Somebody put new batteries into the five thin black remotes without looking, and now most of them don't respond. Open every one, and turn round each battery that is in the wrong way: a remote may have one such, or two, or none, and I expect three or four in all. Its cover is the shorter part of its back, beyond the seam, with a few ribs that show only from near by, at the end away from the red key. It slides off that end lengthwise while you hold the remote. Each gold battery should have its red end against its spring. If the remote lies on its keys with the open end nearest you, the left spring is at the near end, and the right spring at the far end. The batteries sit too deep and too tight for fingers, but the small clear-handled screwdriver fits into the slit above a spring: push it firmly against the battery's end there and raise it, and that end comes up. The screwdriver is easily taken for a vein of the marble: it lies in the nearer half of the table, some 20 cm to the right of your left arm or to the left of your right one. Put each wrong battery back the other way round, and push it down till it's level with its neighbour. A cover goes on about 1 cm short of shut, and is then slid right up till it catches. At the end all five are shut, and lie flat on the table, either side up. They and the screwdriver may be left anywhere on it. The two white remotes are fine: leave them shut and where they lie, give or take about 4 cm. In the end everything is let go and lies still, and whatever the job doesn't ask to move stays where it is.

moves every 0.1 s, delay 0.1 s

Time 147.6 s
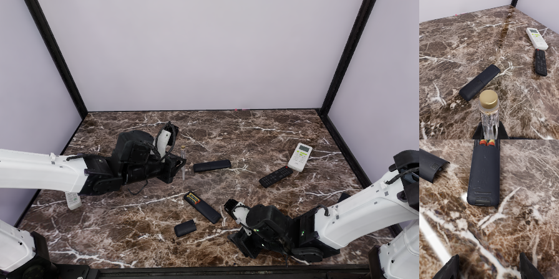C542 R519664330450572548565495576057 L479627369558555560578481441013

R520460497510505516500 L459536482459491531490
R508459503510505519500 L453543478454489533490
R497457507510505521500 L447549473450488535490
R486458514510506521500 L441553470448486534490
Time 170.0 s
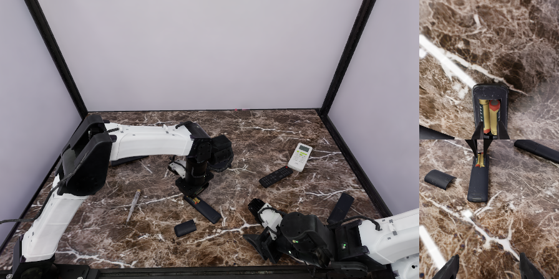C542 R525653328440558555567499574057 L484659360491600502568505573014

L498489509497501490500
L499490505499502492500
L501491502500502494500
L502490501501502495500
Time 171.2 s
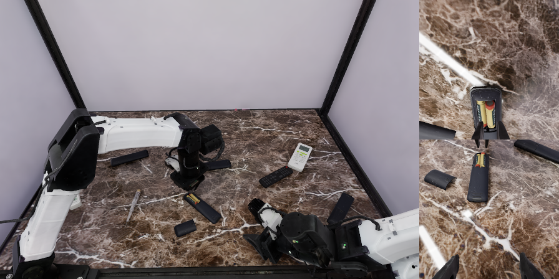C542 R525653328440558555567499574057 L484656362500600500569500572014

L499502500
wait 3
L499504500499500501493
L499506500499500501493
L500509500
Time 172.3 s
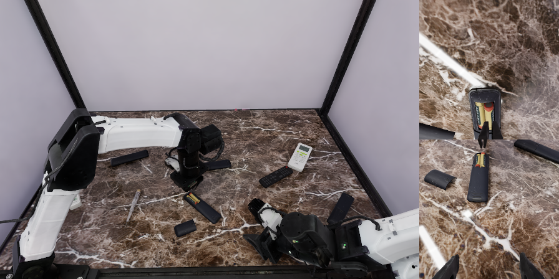C542 R525653328440558555567499574057 L484656363500600500569500573004

L494524495496500506500
L493526494496500506500
L492526494496500506500
L492526493496500506500
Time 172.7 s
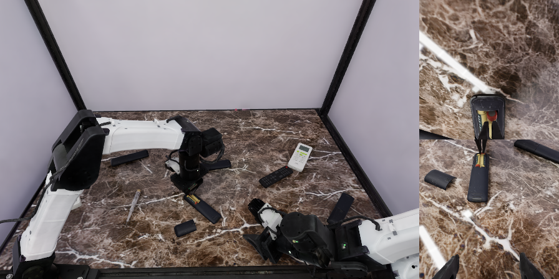C542 R525653328440558555567499574057 L483660362497600498569503573004

L492526493495500506500
L491529493495500507500
L490532492494500508500
L489531491494500508500
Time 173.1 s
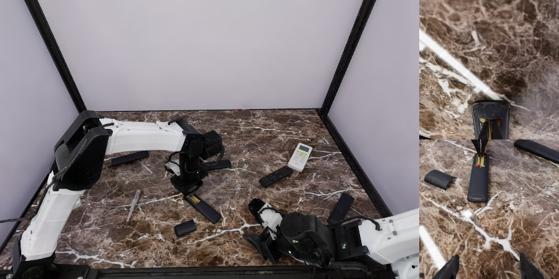C542 R525653328440558555567499574057 L482661362497600498569504573004

L489532491494500508500
L488533491494500508500
L488534490494500509500
L489531491494500508500
L490528492495500507500
L493521494496500505500
L496515496497500504500
L498508498499500502500
L501502500500500501500
L502495501501500499500
L504488502502500498500
L509482497499500494500
L515477492496500490500
L515477494497500490500
L512480496498500492500
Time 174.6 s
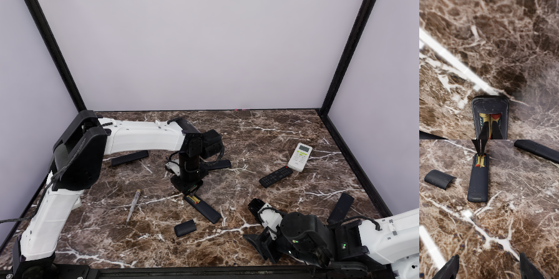C542 R525653328440558555567499574057 L484659361501600496569503573004

L509485499500500495500
L507489500500500496500
L506490501501500497500
L506490501501500497500
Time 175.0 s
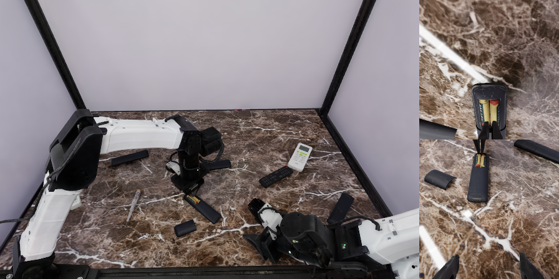C542 R525653328440558555567499574057 L485658360503600494569502573004

L505490501501500497500
L504491501
L502494500
hold
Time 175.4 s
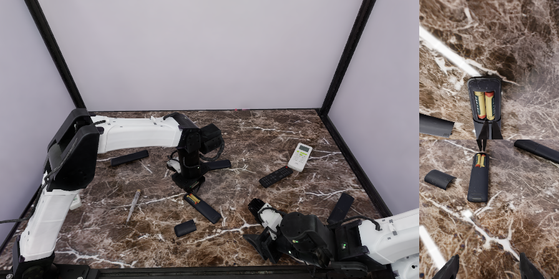C542 R525653328440558555567499574057 L486655361506600496569499573004

L499502499
L498503499
L498503499
L498503499
L499503499
L499502499
L499503499
L499502499
L499502499
L499502499
L499502499
L499502499
L499502499
L499502499
L499502499
R500500500500500500508 L504495502504507497540
R500500500500500500508 L510488506507514492540
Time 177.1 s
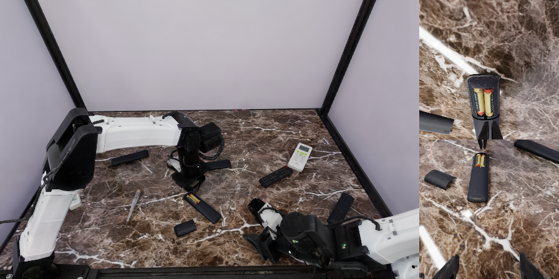C542 R525653328440558555567499574060 L486655361506600496569499572019

R500500500500500500505 L514483507514526486540
L519477509521536481522
L518474505528545477515
L519473504533550475500
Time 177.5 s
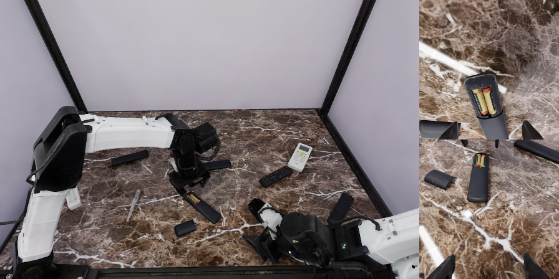C542 R525653328440558555567499574064 L486652360516599502584485551064

L519477499537553476500
L522478499541554476500
R493497502500500501500 L524478499545553476500
R485494504501499503500 L524476500549552477500
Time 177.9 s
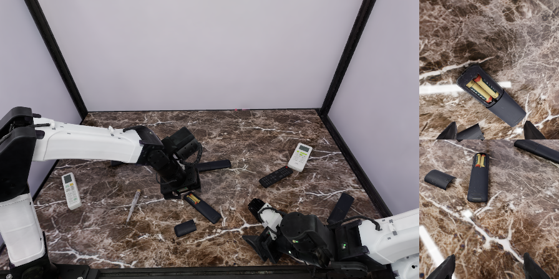C542 R525653328440558555567499574064 L484650354537591516593462499064

R473495512501499503500 L525472499553549477500
R461495519501499504500 L526468497556548476500
R450496526501499504500 L524468495558544477500
R445498527501498504500 L522466493559540477500
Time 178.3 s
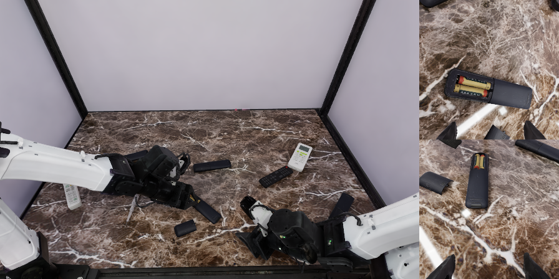C542 R518655333443560556569498572064 L482651349559576527574462444064

R445502527501497504500 L519468491557534478500
R449507527502497504500 L517467489554529478500
R461511522501497503500 L513475487544522480500
R471512516501498502500 L510485484535516483500
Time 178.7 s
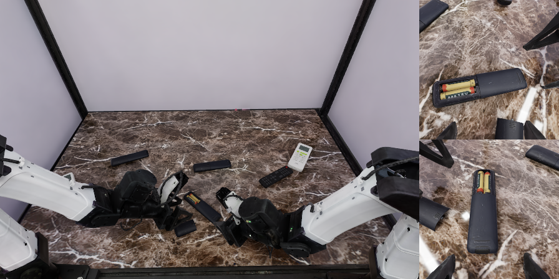C542 R504660342443560557569498572064 L481653343576556533548486413064

R481508510501498502500 L508495484524510487500
R485504507501498502500 L508498485517506488500
R489500505501498502500 L509498493512503489500
R492498503501498502500 L508502497508501491500
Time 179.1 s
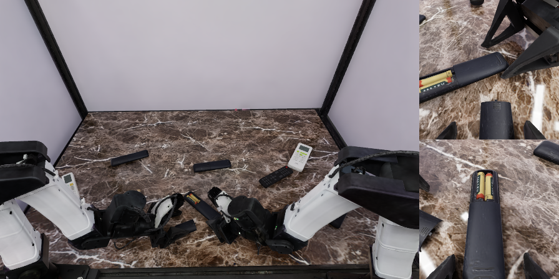C542 R501664345443559557570498572064 L480661335581550531538497407064

R494498501 L506502501506500493500
R494498500 L505500501505500494500
R495498500 L502500501503500496500
R495498500 L501500499502500498500
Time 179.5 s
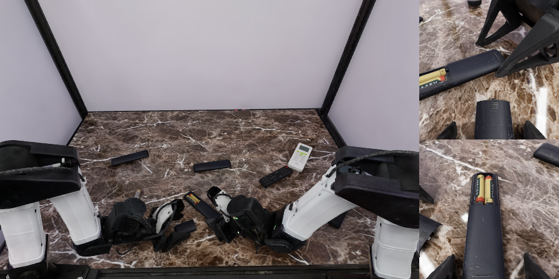C542 R500664345443559557570498572064 L481663336582546533538499407064

R495498500
R496498500
R497498501
hold
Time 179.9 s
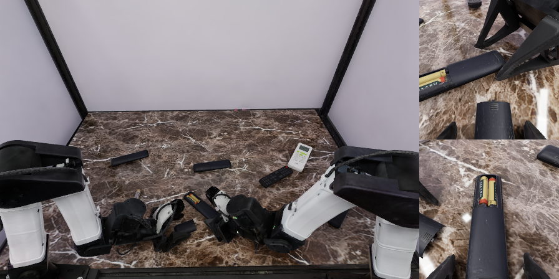C542 R499663345441558556568498573064 L481663336582546533538499407064

hold
hold
hold
hold
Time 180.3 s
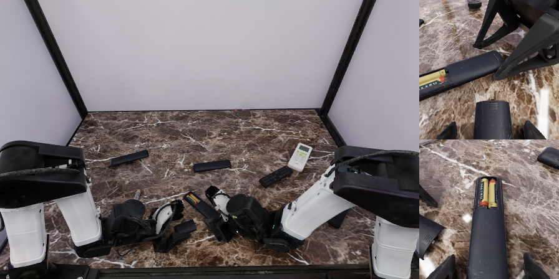C542 R499663345441558556568499573064 L481663335583545534538500408064

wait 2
L500499500
L500498500
L500497500
L500498500
L500498500
L500498500
L500498500
L500498500
L500498500
L501498500
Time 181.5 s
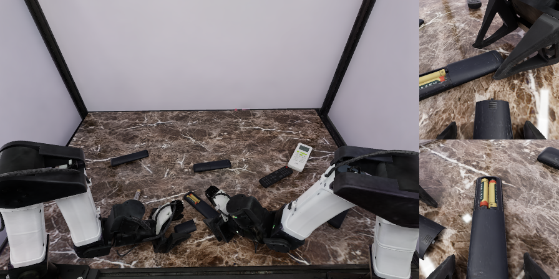C542 R499663345441558556568499573064 L481663335582545534538500408064

L501498500
L501498501
L501498501
L502498501
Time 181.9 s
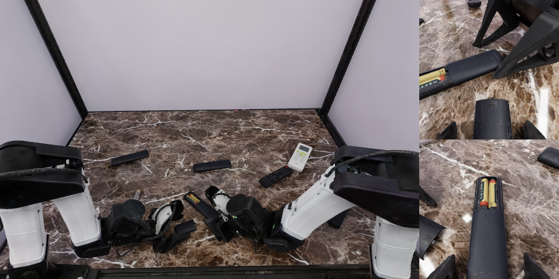C542 R499663345441558556568499573064 L481663335582546534538500407064

L502498501
L501498501
L502498501
L501498501
L502498501
L501498501
L501498501
L501498501
L502498500
L502498500
L502498500
L501498501
L501498501
R500500499500500500460 L501498500500501499466
R499500499500500500460 L502498500500501499466
R499500499500500500460 L501499500500501499479
R499500499500500500463 L501499500500500499495
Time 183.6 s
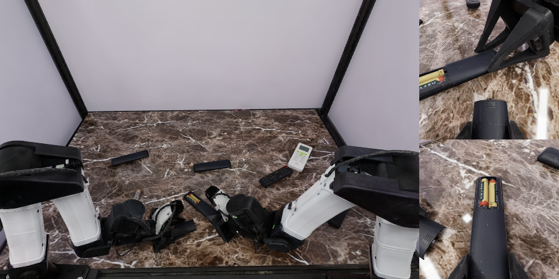C542 R499663345441558556568499573037 L481662335583546533537499407036

R503500496498498496463 L501499500501500499495
R507500494497497493463 L501499501501500500495
R514496493497491485490 L501499501501500499505
R521492492496485478490
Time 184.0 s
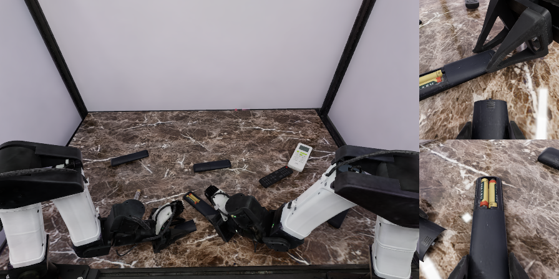C542 R499662345442560555568497574037 L481662335583546533537500407036

R525486494496477472490
R525481495495471469490
R523477495494465468490 L500502500
R522474492492460469490 L499503500
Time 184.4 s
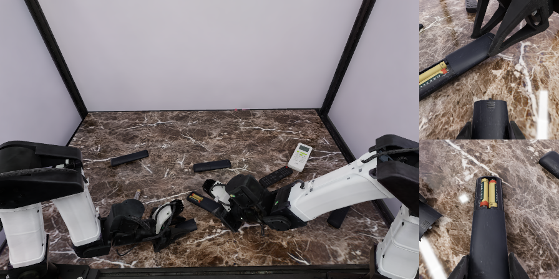C542 R503655348449574543550485585037 L482661335584544533537500407036

R523475488489454472490 L499504500
R524475485486449474490 L499503500
R523479484483445480490 L496505498498499504500
R520485484480442485490 L494507497497499507500
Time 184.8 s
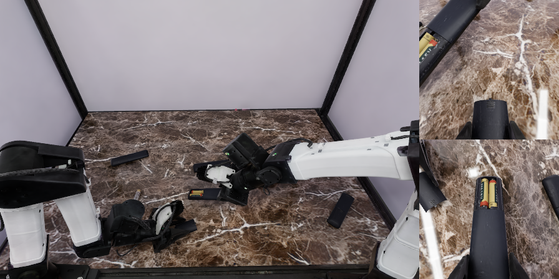C542 R505642353454586521512482598037 L481662335583545533537500407036

R519501487477444494490 L495497497497499506500
R517507490475447501490 L496488499498499504500
R515513490475452512490 L494485502498495504500
R511512490476456520490 L492488505498492505500
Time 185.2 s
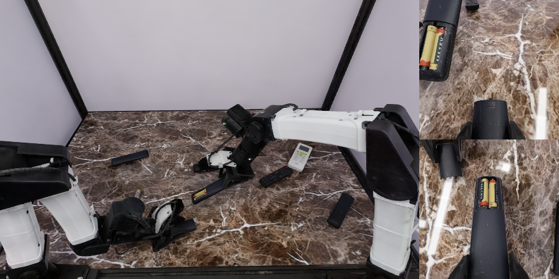C542 R508644361457589487467498594037 L481658335583545533537500407036

R509517489478463526490 L492492510497485507500
R507519493479470530490 L494493514496479507500
R507521494482479530490 L506491517496476506500
R507521495483486528490 L515489518497475505500
